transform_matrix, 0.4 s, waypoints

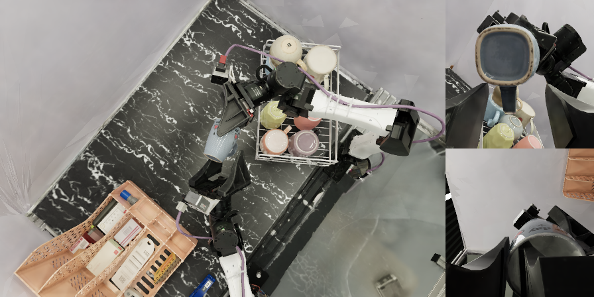R 366 -29 403, 36 92 13, 1 14 -99, 11. L 321 -5 356, 58 -68 45, -76 -26 59, 60. Camera 278 68 1057, 9 -10 -99, -78 -62 0
right matrix: 0.932 0.010 0.362 0.366 -0.360 0.141 0.922 -0.029 -0.041 -0.990 0.135 0.403; gripper: 0.011
left matrix: 0.280 -0.765 0.580 0.321 0.687 -0.262 -0.677 -0.005 0.670 0.588 0.452 0.356; gripper: 0.060

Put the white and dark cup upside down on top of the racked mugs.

right matrix: 0.932 0.009 0.362 0.366 -0.359 0.145 0.922 -0.029 -0.045 -0.989 0.139 0.402; gripper: 0.000
left matrix: 0.276 -0.757 0.592 0.326 0.674 -0.286 -0.681 -0.011 0.685 0.587 0.432 0.348; gripper: 0.045
